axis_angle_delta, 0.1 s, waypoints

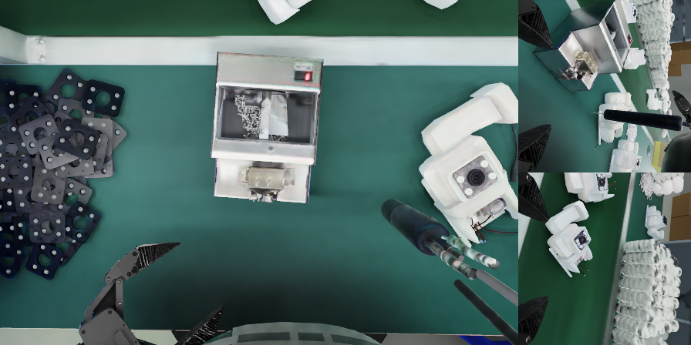R 374 -339 230, 78 21 -59, 26 -97 -1, 92. L 92 104 132, 52 -75 -41, -82 -57 0, 92. Camera 276 19 809, -9 3 -100, 0 -100 -3

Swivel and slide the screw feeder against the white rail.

done
